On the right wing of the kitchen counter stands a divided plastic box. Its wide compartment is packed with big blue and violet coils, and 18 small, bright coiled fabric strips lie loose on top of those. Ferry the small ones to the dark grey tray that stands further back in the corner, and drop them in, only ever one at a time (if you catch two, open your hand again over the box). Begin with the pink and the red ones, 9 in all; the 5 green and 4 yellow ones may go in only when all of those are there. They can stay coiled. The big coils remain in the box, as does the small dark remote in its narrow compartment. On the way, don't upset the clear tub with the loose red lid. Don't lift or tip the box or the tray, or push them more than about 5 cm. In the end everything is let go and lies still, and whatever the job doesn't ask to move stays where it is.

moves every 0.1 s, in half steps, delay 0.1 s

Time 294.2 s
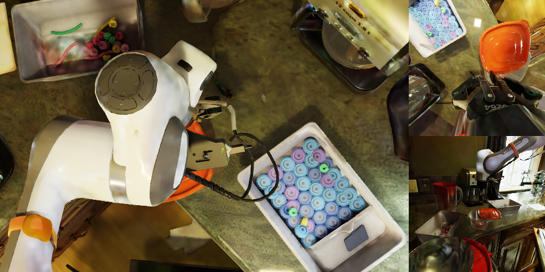C581 R461716272502600499401502487025e443606162

R553498423503540503500
R548498429503538503500
R552498428503538503500
R553498425503540503500
R551498430503536503500
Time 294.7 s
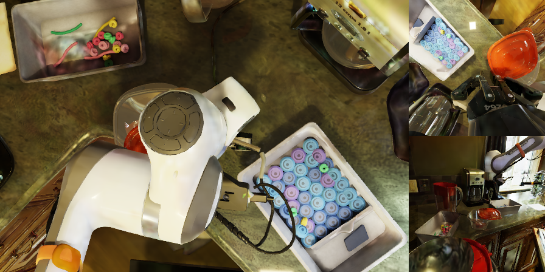C581 R472716261501600498401501512025e444604154

R554498427503538501500
R556498427504538501500
R551498432504536501500
R554500429504536499500
R558500426502538499500
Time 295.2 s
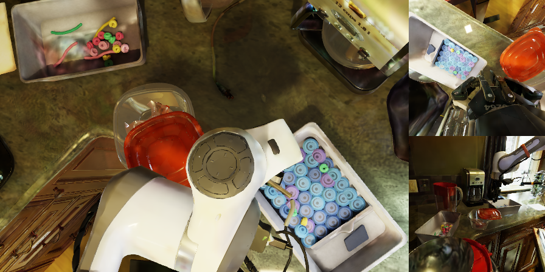C581 R484716250500600499407500536025e445603147

R553500432502536499500
R554506429502536499500
R553512432501536497500
R548514435501532497500
R532512451501522497500
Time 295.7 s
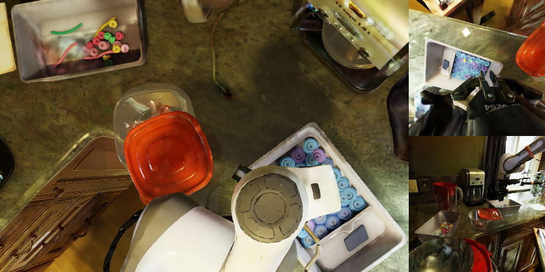C581 R496717239499600499418500558025e445603142

R521518461502512499500
R515522470502506499500
R512526473
R513526475
R511524477
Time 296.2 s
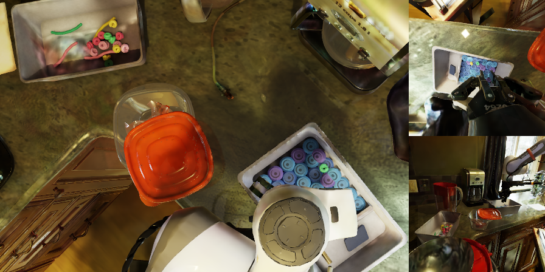C581 R501720234499600499423500564025e446603141

R510522480
R511522482
R511522484
R513524483
R511520484499494498500
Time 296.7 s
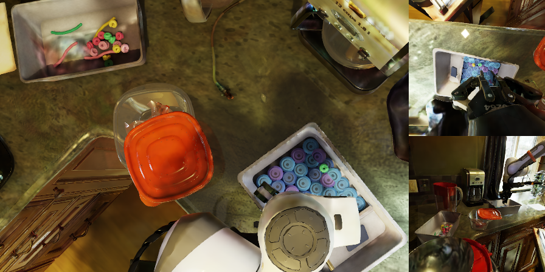C581 R502722232499600500425500566025e446603141

R508516487499494498500
R505510490499494498500
R503508491502494499500
R503508491502494499500
R503508491500494500500
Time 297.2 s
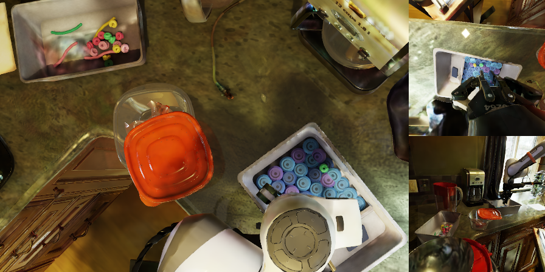C581 R503724231500600500425500566025e446603142

R501506491
R500502494
hold
hold
hold
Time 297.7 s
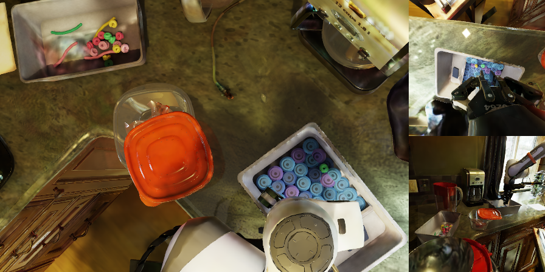C581 R504725230500600499423500564025e446603142

hold
hold
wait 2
R501528502
R502558506
R502570506
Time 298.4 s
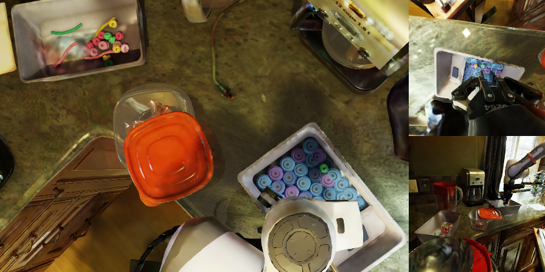C581 R504726230500600500423500563025e446603142

R501582504
R501584504
R499570503
R499554503
R499532504
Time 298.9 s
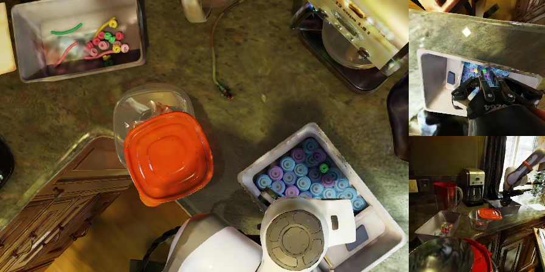C581 R504739230501600499423501563025e449604149

R499518504
R500508506
R500506506
R500506506
R499506504
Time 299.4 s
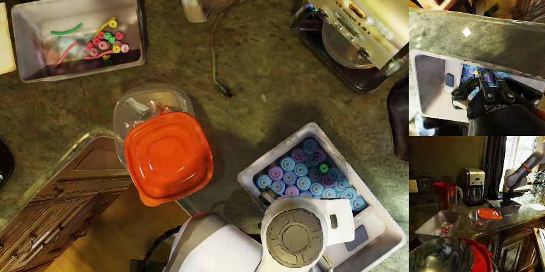C581 R504741229501600499423501563025e450604152

R499506504
R501506504
R501512504
R499518503
R499516503
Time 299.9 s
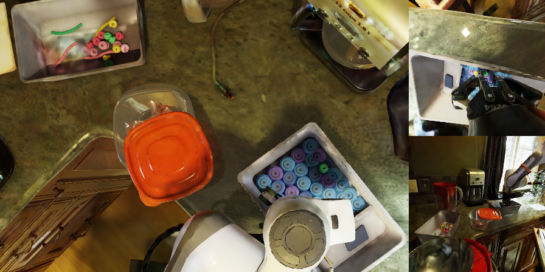C581 R504742230500600500423500564025e450604152

R498512501
R496510499498500501474
R495510497498500501474
R495510497498500501477
R496508495498500501487
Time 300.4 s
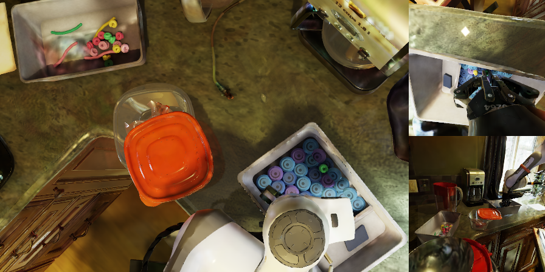C581 R504743231500600501423500564013e450605153

R498508494498500501486
R498508494498500501486
R498508494
R498508494
R498508494
R498508494
R498472494
R499434496
R494400508
R493368523
R490354546
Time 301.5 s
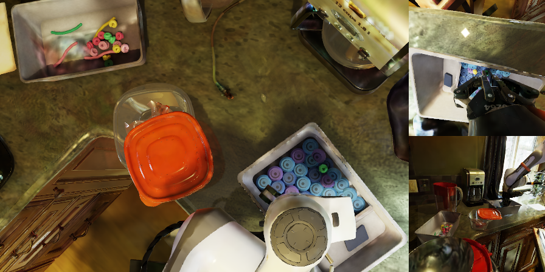C581 R503739231499600500423499563013e450604152

R484356560
R487394544
R493430523496504495490
R499458504496504495490
R503470495497504497490
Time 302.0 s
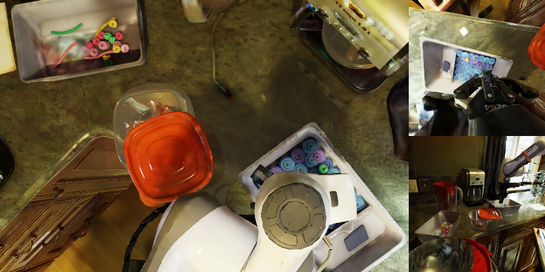C581 R501723240498600502422498562013e447603147

R504472492497504497490
R504472492497504497490
R504472494497504497490
R503476497
R501484497
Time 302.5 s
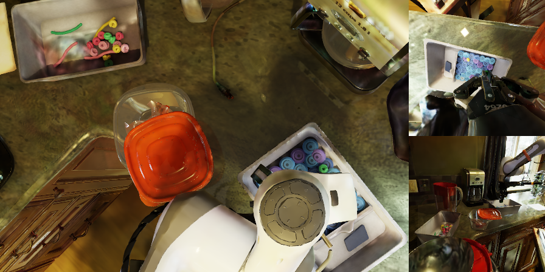C581 R501720240499600500423499563013e447603146

R501494497
hold
R501504497
R499504498
R499504498
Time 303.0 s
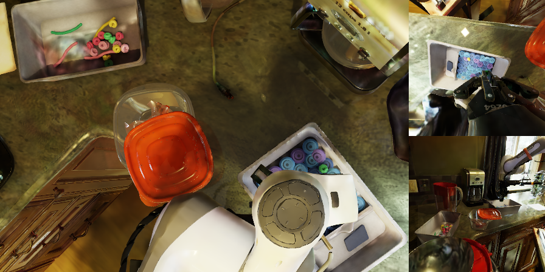C581 R501718239500600500423500564013e446603145

R497504499
R499504498
R499504498
R499504498
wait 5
R479490520
R458480537
R458478537
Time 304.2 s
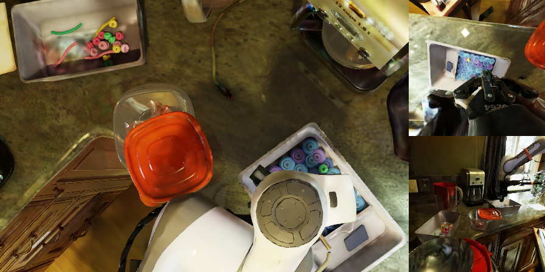C581 R500719240500600499423500564013e446603145

R444478548
R437480552
R427482560
R421486566
R418492570
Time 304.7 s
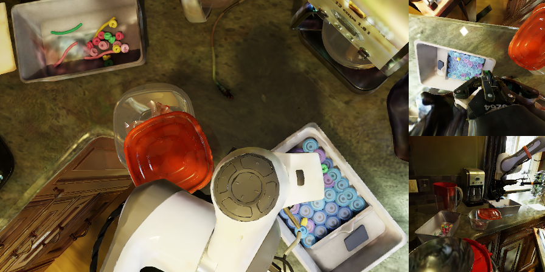C581 R490716248501600500422501563013e445603146

R418496571
R417500574
R417500574497504505490
R418500576497504505490
R416500577497504505490
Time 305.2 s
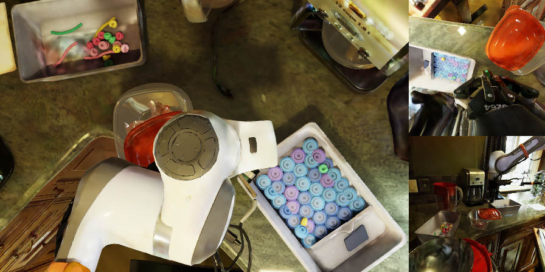C581 R475716258502600501422501562013e444604151

R416500577497504505490
R415500575497504505490
R415500575498504507490
R415500575498504507490
R415500575497504505490
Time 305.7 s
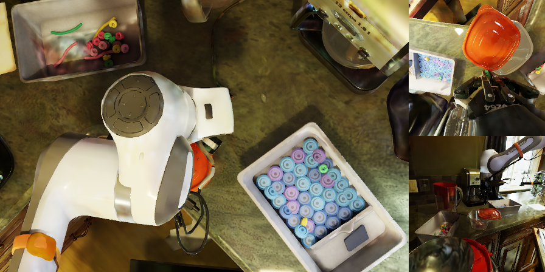C581 R461716270502600501422501562013e443605159

R414500577497504505490
R412500578496504506490
R414500577496504506490
R414502577495504504490
R414502577
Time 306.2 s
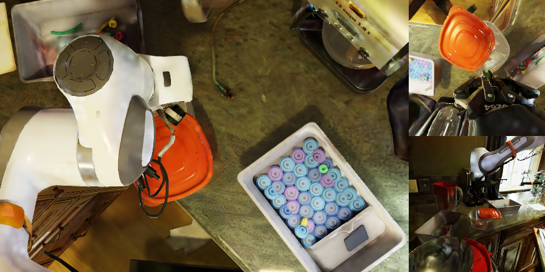C581 R446715281502600501422500563013e441608167

R414502577
R416502577
R418502578
R420502577
R418504578
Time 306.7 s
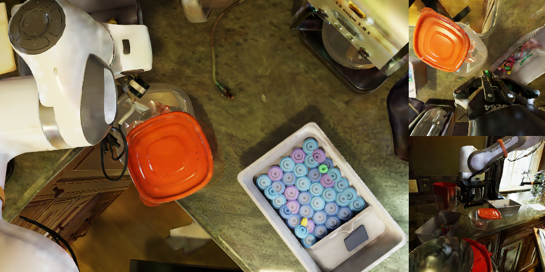C581 R431715293500600501422500563013e439613178

R418504578
R418504578
R418512578
R418520578
R418528578
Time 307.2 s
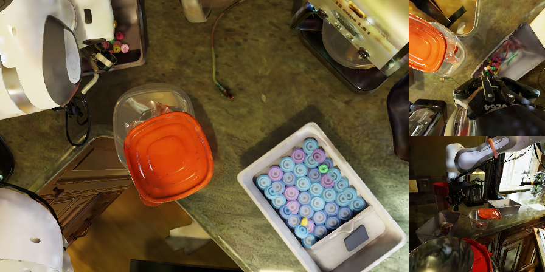C581 R416715304500600501422499563013e435620188

R427548571
R437562563
R448568553
R460556543
R471550533
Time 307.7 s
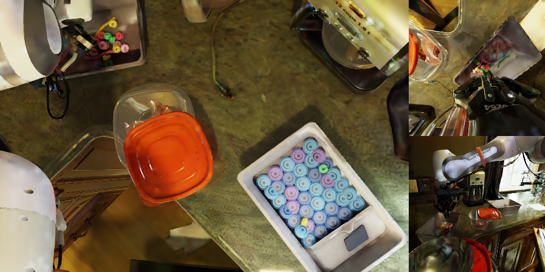C581 R406723312500600500423500563013e432629198

R477542527
R482538521
R484534520
R482530521
R482528521
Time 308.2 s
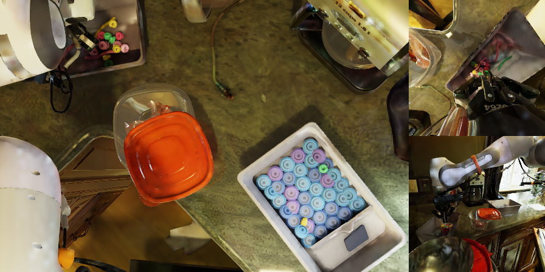C581 R404732314500600497423502563013e430634202

R482524521
R484524520506500500522
R484524520506500500522
R485522518504500501522
R486518515504500499514
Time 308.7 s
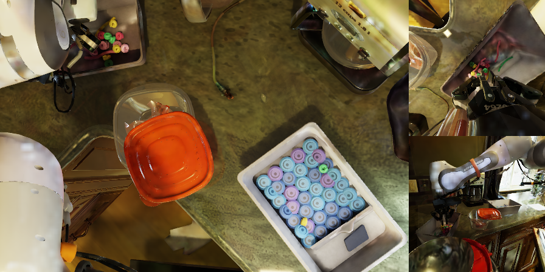C581 R403735315500600498423501563026e430636204

R486514515504500499505
R486510515
R486508515
R486506515
R486506515
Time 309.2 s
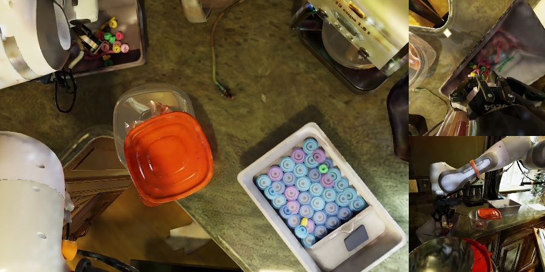C581 R403736315500600498423501563036e430636204

R489506512
R495504510
R501502508
R502500506
hold
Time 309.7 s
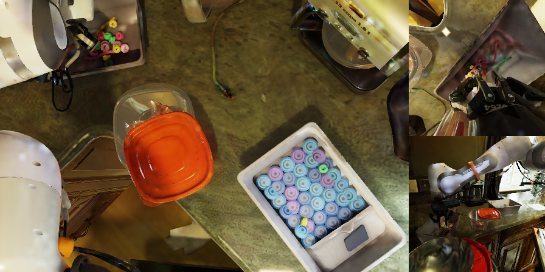C581 R401737317500600500423500563036e429637205

hold
hold
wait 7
R504472494500500500494
R506446492500500500494
R520406478
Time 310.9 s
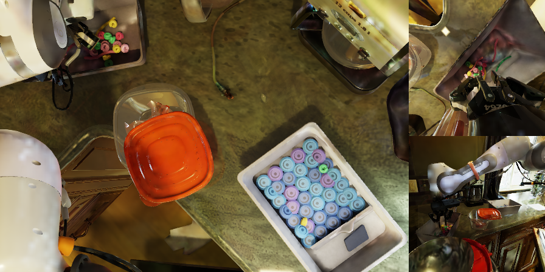C581 R402737318500600501423500563032e429637204

R534376463
R553384444
R565408428
R573440415494498502500
R576470405492496503500
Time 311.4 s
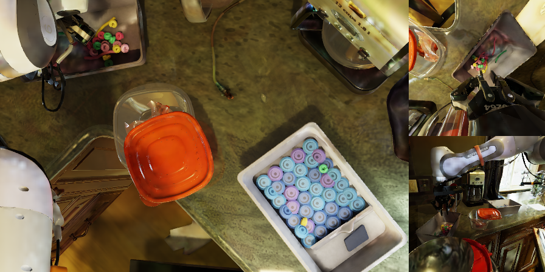C581 R408719316502600503424500565029e431629198

R576486399493496504500
R576492399496494506500
R575494401498494507500
R573496402500494506500
R571496403502494506500
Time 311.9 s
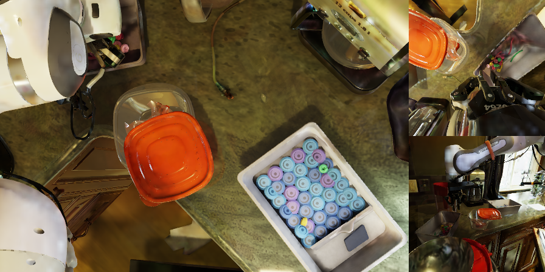C581 R423716303503600499424503565029e436619188

R569496403502494506500
R568496406502494506500
R568496406502496506500
R568496408504496505500
R568496408504494505500
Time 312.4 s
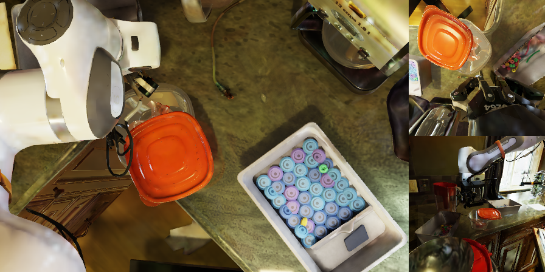C581 R438716291503600498424503565029e440612177

R566498408504494507500
R565498409504494507500
R565498411504494507500
R565498411504494505500
R564496413504494505500
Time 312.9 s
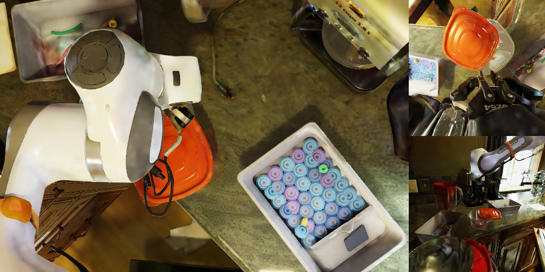C581 R452716278502600498424503565029e442608167

R564498413504496505500
R565498415506496504500
R565498415506494504500
R563498416506494504500
R563498416506494504500
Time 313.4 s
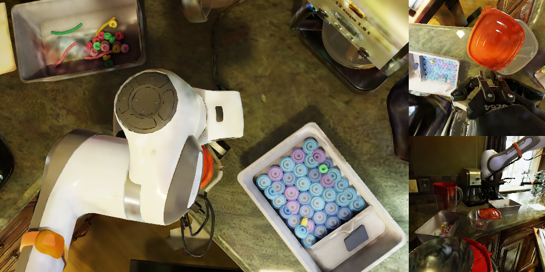C581 R467716265502600498425503566029e444605157

R563498416506494504500
R563500418505494503500
R563500418505494503500
R564500420505494503500
R566500419504494501500
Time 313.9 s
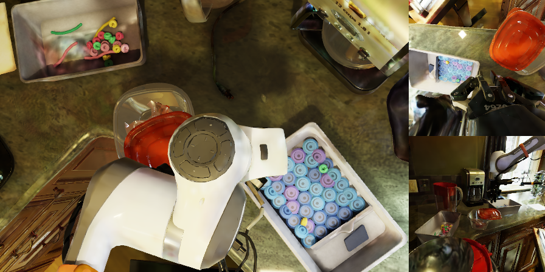C581 R480716253500600498425502566029e445603149

R566500421504492501500
R566500421506492498500
R566502421506492498500
R566502421506492498500
R563512422504492499500
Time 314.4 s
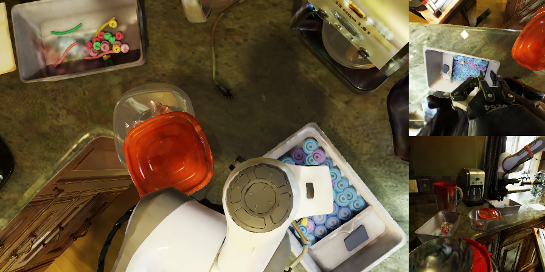C581 R495716240500600498425501566029e445603143

R556518429504494499500
R547522438504494499500
R538520449504492499500
R523516463504492499500
R515518470504492499500
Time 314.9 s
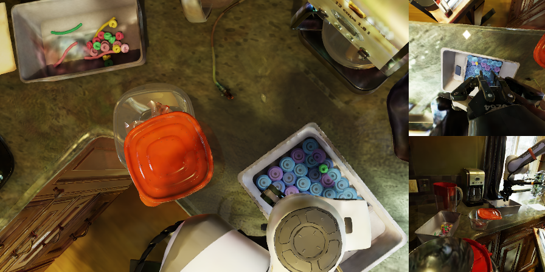C581 R505718231499600498425501566029e446603140

R509522476504492499500
R508524478504492499500
R508526480504494499500
R509524482504494499500
R509526482504494499500
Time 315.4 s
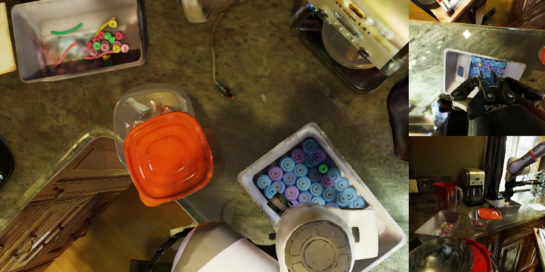C581 R508721227499600499425500566029e447603139

R509526482504494499500
R508524485502494499500
R506518487502494499500
R503514491502492499500
R501510491502492499500
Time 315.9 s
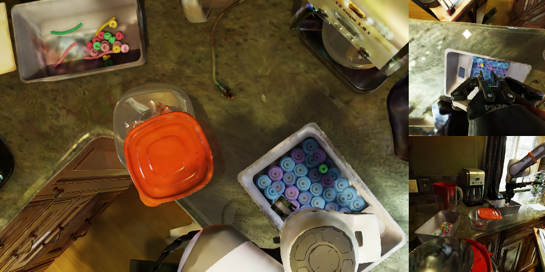C581 R509724226499600499425500566029e447603140

R501508491504494499500
R501508491504494499500
R501508491504494499500
R499508492
R498504494
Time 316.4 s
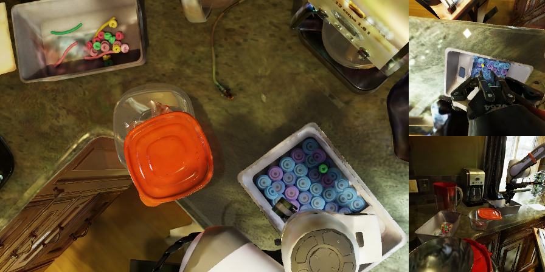C581 R510725226500600499424500564029e447603140

R495500497
R496496499
R494494502
R496494501
R496496501
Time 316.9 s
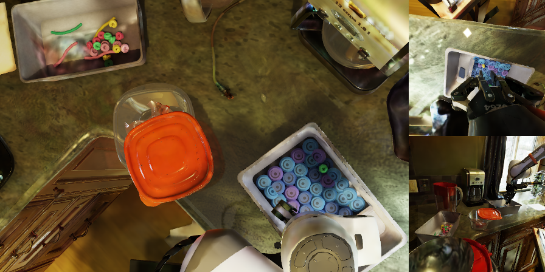C581 R510725225500600500423500563029e447603140

R497498499
hold
hold
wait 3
R501530502
R503560501
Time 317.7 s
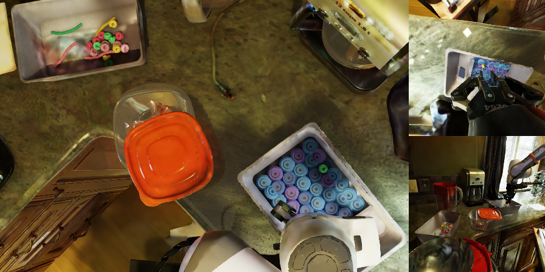C581 R509725225500600500423500563029e447603140

R505572503
R507582502
R510582505
R512570504
R512558504
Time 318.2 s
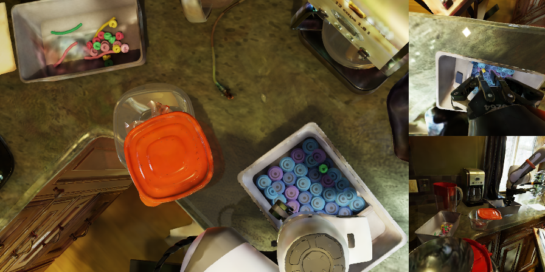C581 R508736224500600501423499564029e449603145

R512542504
R511532507
R510528505
R508526506
R508522506
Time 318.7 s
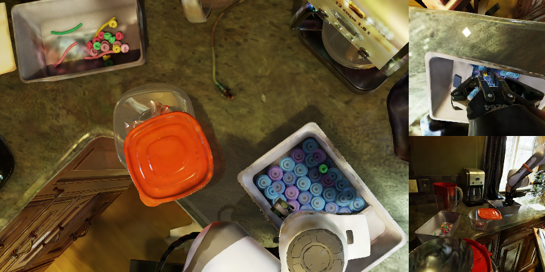C581 R509742225500600500423500564029e451604151

R508518506
R508514506499498498470
R508512506499498498470
R508510504500498500473
R506510504498498501483
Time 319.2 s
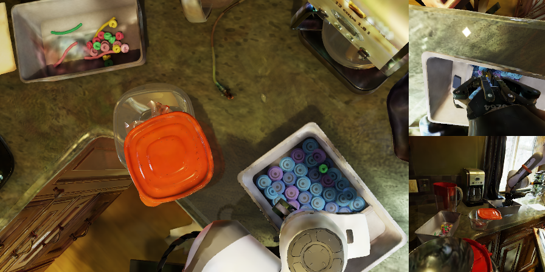C581 R509743225500600500423500564012e451605152

R506508504498500501492
R506508504498500501495
R506508504498500501495
R506508504498500501495
R505508503
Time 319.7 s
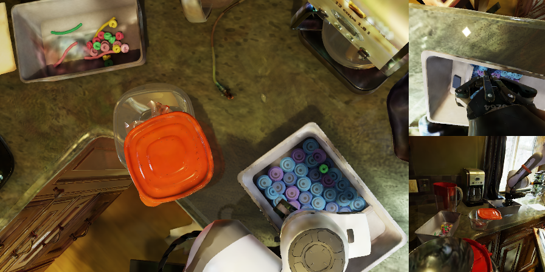C581 R509743225500600501423499564005e451605152

R503508501
R503508501
R503508501
R502470499
R499432498
R494398506
R485370513
R475362532
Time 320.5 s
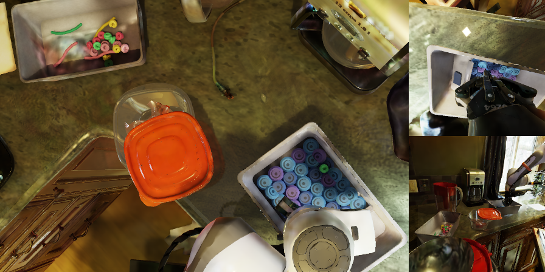C581 R510738227499600501422499563005e451604150

R465364546
R468402532497504497495
R478438511495504497495
R489468491493504498495
R496480482493506498495
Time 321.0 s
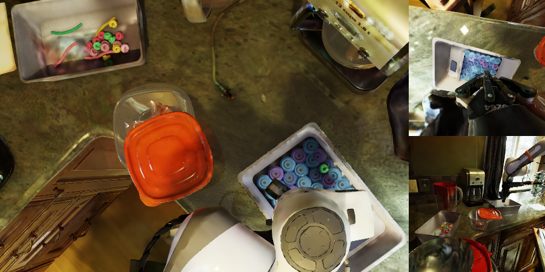C581 R506721235499600503421497562005e447603143

R496482482493506498495
R496482482493506498495
R497482486495504497495
R497482492
R498488494
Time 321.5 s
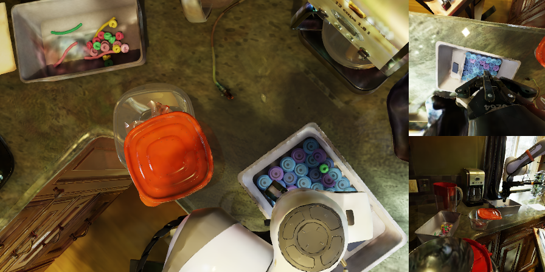C581 R506720233499600500423500563005e447603142

R499494496
hold
R501504497
R500506500
R500506500
